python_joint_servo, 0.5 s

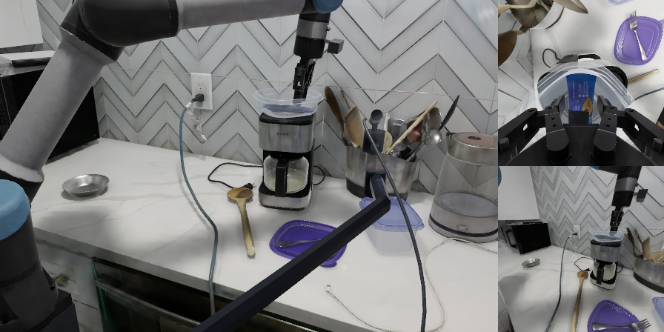R joints -217 -53 48 -80 -84 47, 673 -312 299, -1 13 -99, -100 -10 0, 49. Camera -380 -649 544, 84 39 -37, 42 -91 0
arm.servo_j([-3.791, -0.923, 0.839, -1.393, -1.472, 0.817])
arm.gripper.move(0.049)

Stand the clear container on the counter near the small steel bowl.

arm.servo_j([-3.815, -0.973, 0.798, -1.335, -1.476, 0.548])
